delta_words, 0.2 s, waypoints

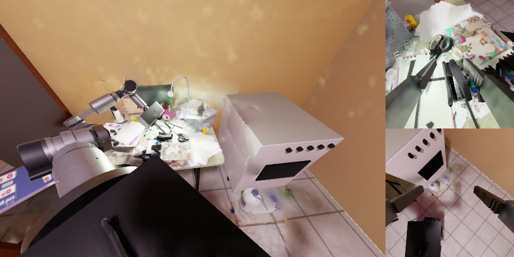R 625 346 76, 33 87 38, 75 1 -66, 92. L -165 530 584, 61 77 -19, -39 9 -92, 47. Base. Head 42 42. Camera 620, 0 66 75, 100 0 0

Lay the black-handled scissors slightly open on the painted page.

R left 1 tipaway 0 L right 25 up 15 tipaway 7 cw 9 tipleft 13 close 17 B500500500
